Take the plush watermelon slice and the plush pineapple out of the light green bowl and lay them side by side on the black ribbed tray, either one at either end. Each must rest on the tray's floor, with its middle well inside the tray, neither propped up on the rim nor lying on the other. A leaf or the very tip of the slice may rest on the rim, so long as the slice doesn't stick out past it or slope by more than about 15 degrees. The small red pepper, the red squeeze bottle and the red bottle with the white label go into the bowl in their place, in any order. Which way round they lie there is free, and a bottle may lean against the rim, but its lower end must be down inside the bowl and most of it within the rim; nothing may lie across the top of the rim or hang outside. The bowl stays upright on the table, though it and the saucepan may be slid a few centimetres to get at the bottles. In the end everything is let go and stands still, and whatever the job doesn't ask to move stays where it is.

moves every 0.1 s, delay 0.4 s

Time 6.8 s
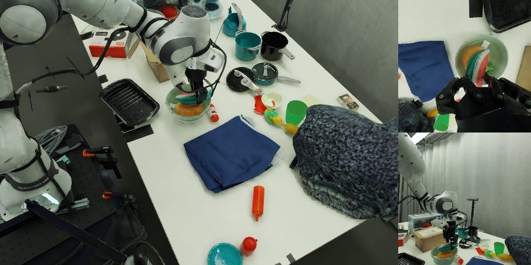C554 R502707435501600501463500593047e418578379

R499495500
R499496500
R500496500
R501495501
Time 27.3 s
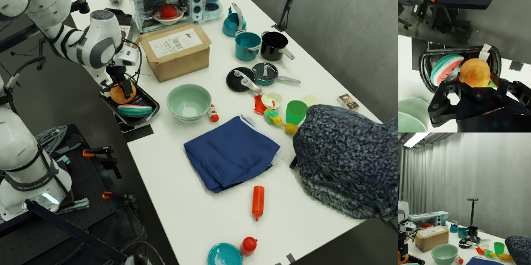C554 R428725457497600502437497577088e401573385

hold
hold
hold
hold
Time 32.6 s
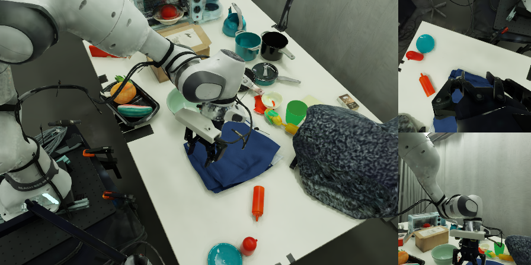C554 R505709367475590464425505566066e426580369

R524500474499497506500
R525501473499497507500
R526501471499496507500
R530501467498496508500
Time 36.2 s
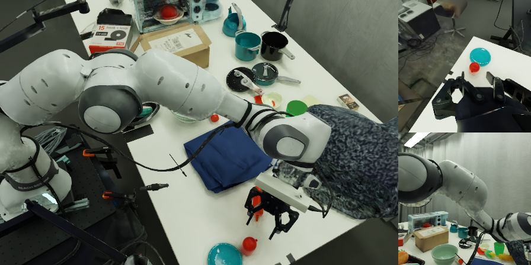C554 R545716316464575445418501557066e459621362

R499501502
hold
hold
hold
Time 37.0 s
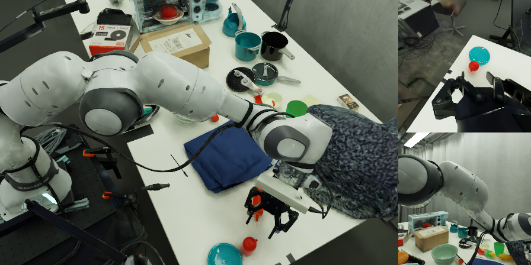C554 R545717317463576447418500557066e459621361

R485531481
R486529481
R488525483
R491518487
R493513489498499497500
R496507492497499497500
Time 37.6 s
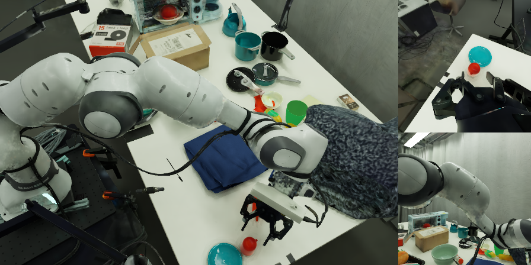C554 R541725313461576448418498558066e460622360

R497503494497499497500
R498501495497499498500
R499499495497500498500
R499499495497500498460
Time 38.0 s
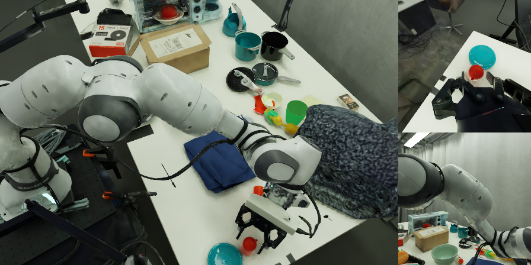C554 R539730310461577449418497557066e460622358

R499499495497500498460
R499499496497499498460
R499499496497499498460
R499498497497499498460
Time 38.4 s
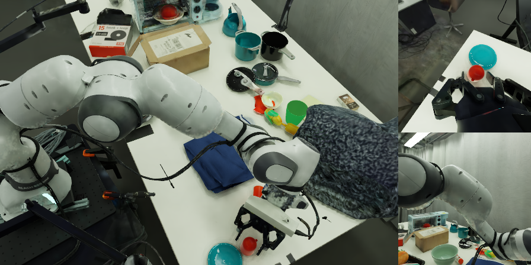C554 R539731310462577449418497557065e460622358

R499498498498500498460
R498498499498500499460
R498498500499500500460
R499498500
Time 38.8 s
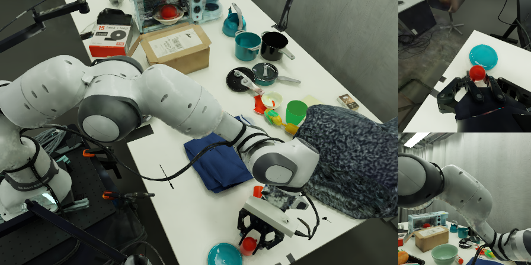C554 R539731309462577448418499557041e460622358

R500498501
hold
hold
R500492500
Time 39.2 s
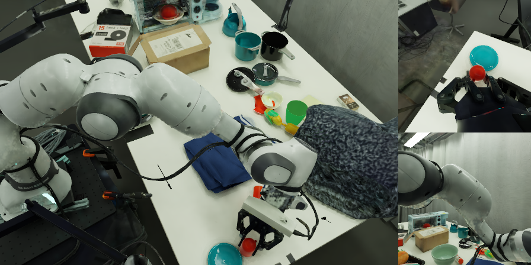C554 R539731308463577447418500557041e459621359

R500486500
R499475500
R498466500
R497462501
R496461501
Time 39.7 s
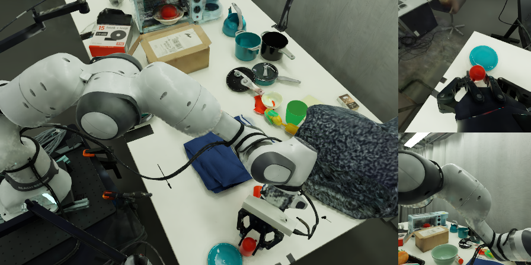C554 R539730308464577447418500557041e459620359

R495473501
R494485501501498503490
R494494501501498503490
R495499500501498504490
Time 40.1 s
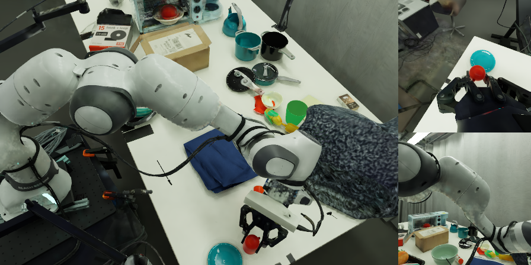C554 R540720308465577447419503558041e457616359

R496500500501498503490
R498500500501498503490
hold
hold
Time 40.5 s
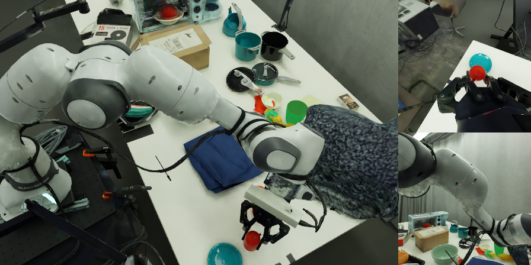C554 R539716309465577447419503558041e456612359

hold
hold
hold
R502499500
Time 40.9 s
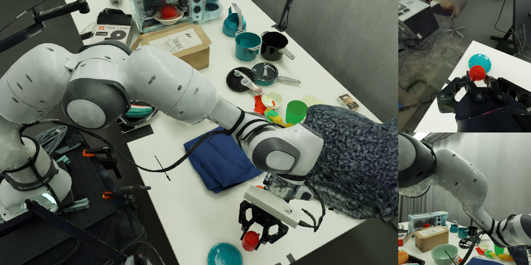C554 R539716309464577447418501557041e456612359

R502499500
R502499499
hold
hold
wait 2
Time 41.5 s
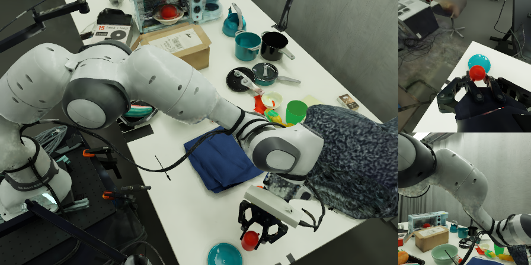C554 R538716309463576447418500557041e456612359

hold
R497496512503499499490
R493490525506497499490
R488488539509495498490
R482488549511494497490
R478489555513494496490
R479493543511496497490
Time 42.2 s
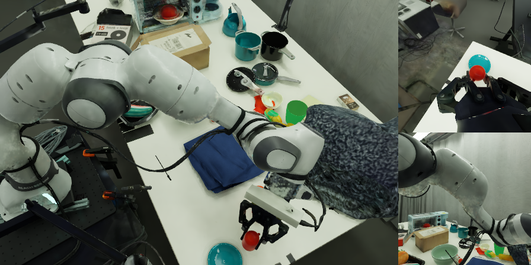C554 R539715309464577447417500556041e455611360

R478494542511496497490
R478496544512496497490
R477497549513495496490
R480497541511496496490
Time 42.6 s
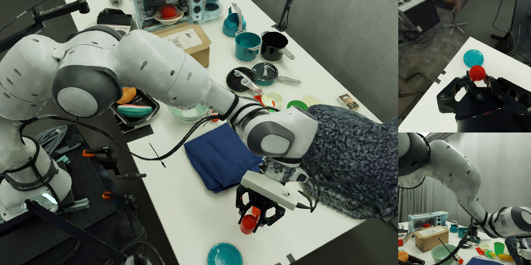C554 R536711322468581451414497551041e451604362

R479495543511496496490
R478495545512496496490
R477495550513495496490
R480495541511496496490
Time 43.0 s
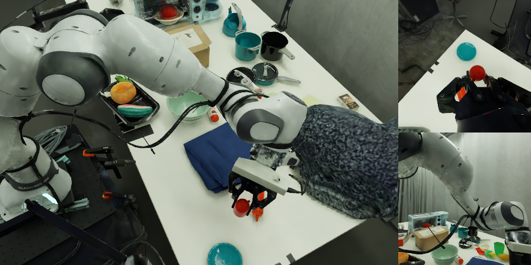C554 R533710332470584455412494547041e446598363

R480494542511496496490
R479494544511495496490
R478494548513495496490
R481495540511496497490
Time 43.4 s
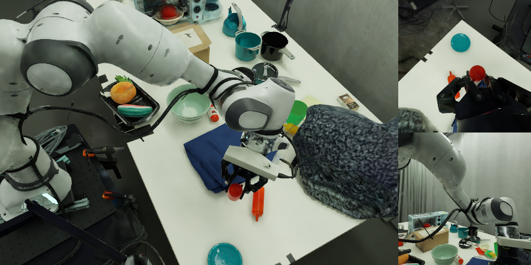C554 R529709343474588461410492542041e441592364

R480494541511496496490
R480494543511496496490
R479494548512495496490
R481494540510496496490
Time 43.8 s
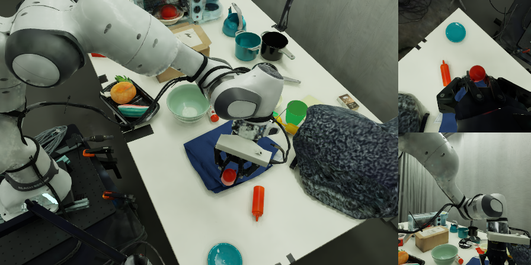C554 R525707356477592469407489535041e436587365

R481493540510496496490
R480493542511496496490
R479493547512495496490
R482494538510496496490
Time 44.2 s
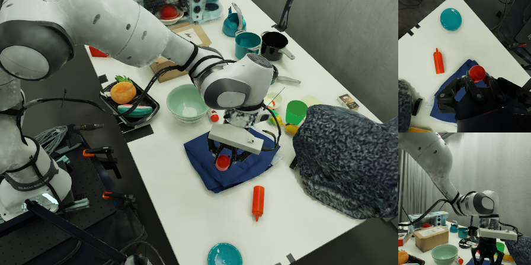C554 R521706368480595475405488530041e431583366

R482493539510496496490
R481493541511496496490
R480492546512496496490
R482493537510497497490
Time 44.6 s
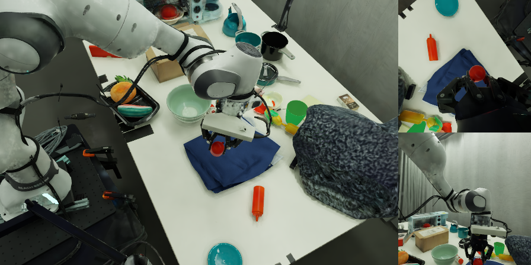C554 R517704380483597482404488524041e427580366

R482492538510496496490
R482492540510496496490
R481492545511495496490
R483493537509497496490
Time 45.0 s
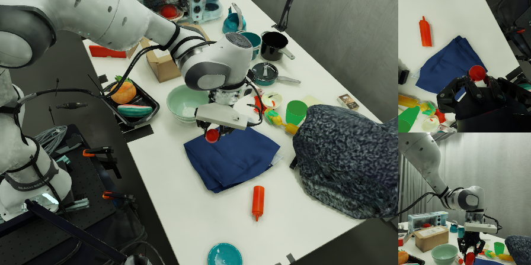C554 R514703390485598489403487519041e424578367

R482493538510497496490
R482493539511496496490
R481492543512496496490
R484493534509497496490
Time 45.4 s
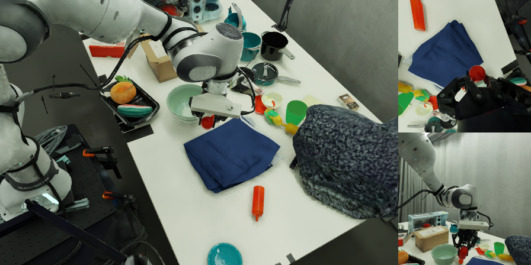C554 R510701401487599496402487513041e420577368

R483493536509497496490
R483493538510496496490
R481493543511496496490
R484494534509497496490
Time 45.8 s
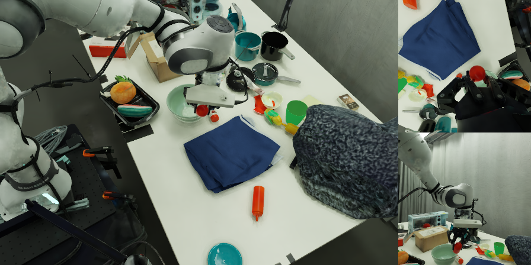C554 R505699414489599505401488506041e417575369

R485501534509497496490
R485508535510497496490
R484515539511496496490
R487514529509497497490
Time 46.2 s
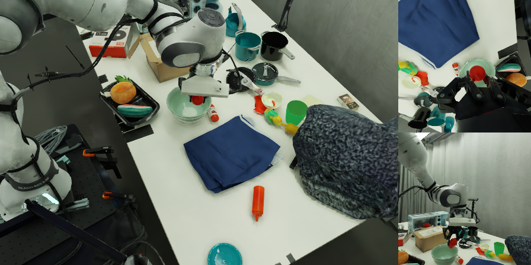C554 R502698425490599512401490500041e415574370

R491525522509497497490
R495535516509497497490
R496543514510497497490
R497546509510497497490
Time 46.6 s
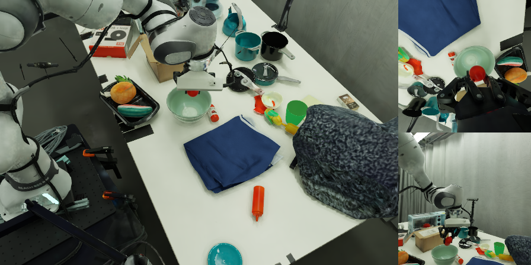C554 R497700437491597521401492494041e415575372

R499543505509497497490
R501537501508498497490
R503525500507499497490
R503519500506500498490
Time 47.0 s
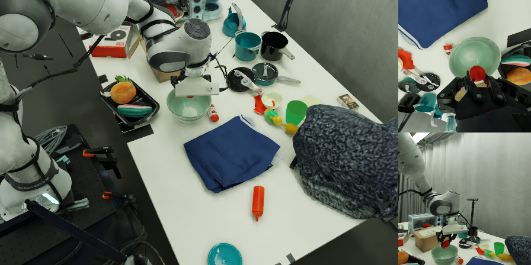C554 R495710442491595529401495488041e420577374

R502515500505500498490
R502513501504500498490
R502512501504501498490
R502511501504501498490
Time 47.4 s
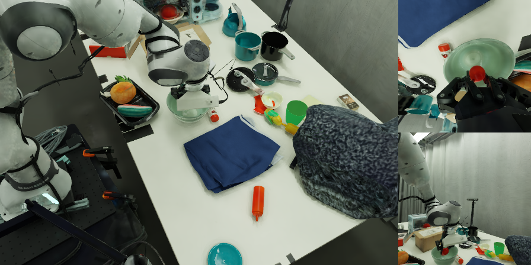C554 R494720442491594534401496484041e426581374

R503511501504501498490
R503511500504501498490
R503509500503502498490
R503507500503502498490
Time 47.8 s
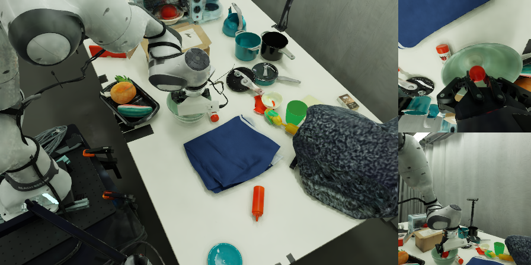C554 R494724442491593536402497482041e429583374

R503505501502502498490
R503502501502502498514
R503501501502502498512
R503500501502502498512
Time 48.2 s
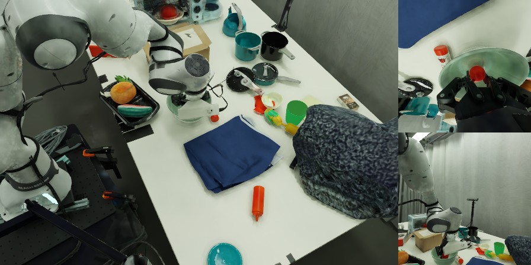C554 R494726442490592538402498481041e431585373

R503500500502503498507
R502501499
R500501498
R498501498
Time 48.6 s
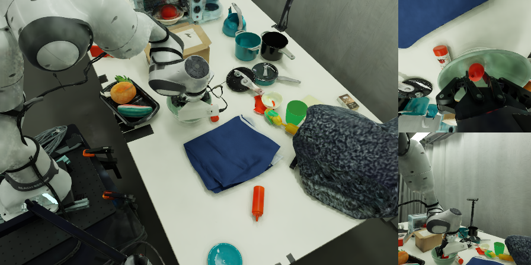C554 R494727442491592539402499480053e432585373

R498500499
R498499499
hold
hold
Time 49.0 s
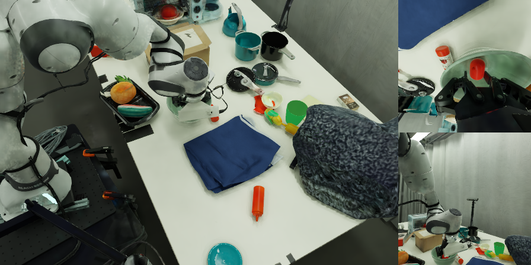C554 R495727442493591540402500483053e433585372

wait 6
R500488499501499501500
R499477500502499501500
R501458498505498502500
R501442496507497503500
R511435484509496503500
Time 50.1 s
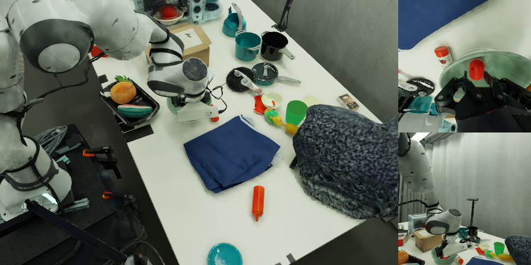C554 R495727442493591540402501483053e432585372

R521434474510496503500
R528450468509496503500
R532467467509497503500
R533482469508497504500
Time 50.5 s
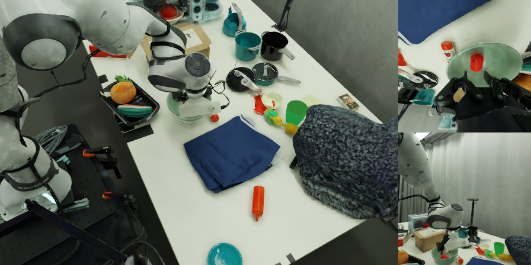C554 R497714441492589545402501481053e426580369

R525493481506497504500
R527499482506497503500
R531503481507497503500
R536505476508496504500
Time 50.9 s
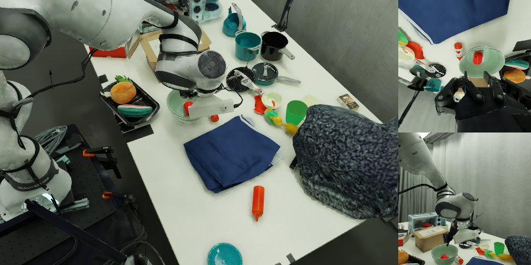C554 R505700430490585552402501479053e421577364

R531505480506497504500
R531519484506497504500
R528532490506496504500
R527540493507496504500
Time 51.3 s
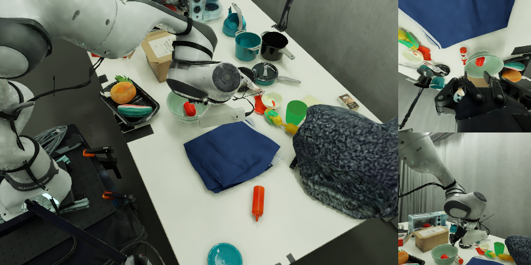C554 R511699424488582555403501478053e424578361

R521543498506496504500
R515541502506496504500
R510536506505496503500
R507529508504497503500
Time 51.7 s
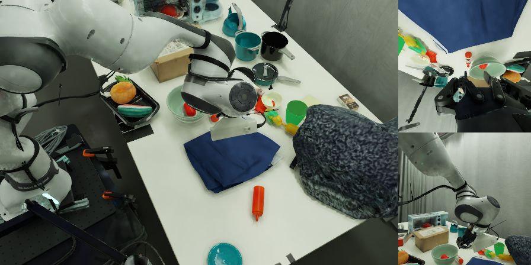C554 R518702419487579560403501477053e431583357

R507522507503498502500
R506518507503498502500
R506516507503499501500
R505515508
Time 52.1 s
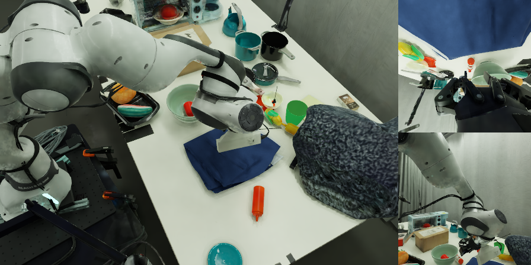C554 R521712419483575564403501474053e440590355

R505516508
R505516507502499501500
R506517507
R507514505
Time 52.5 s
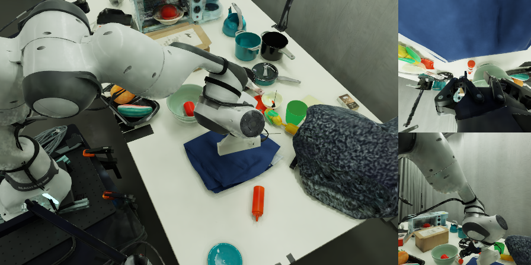C554 R521716420482573565404500473053e443593354

R507512504
R508510504
R507509503
R507509503
